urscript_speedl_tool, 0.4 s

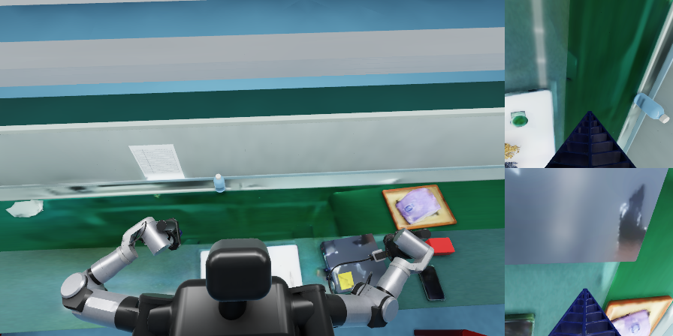R 597 1327 463, 2 97 26, -33 -24 91, 0. L -312 1239 504, 5 92 39, -19 -38 91, 0. Camera 1429, 0 83 56, 100 0 0

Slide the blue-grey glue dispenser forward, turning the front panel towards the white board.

speedl(in_tool([-0.007, -0.020, 0.002, -0.12, 0.03, 0.20]), a=5) # right
rq_move(255) # right
speedl(in_tool([0.000, 0.000, 0.000, 0.00, 0.00, 0.00]), a=5) # left
rq_move(255) # left
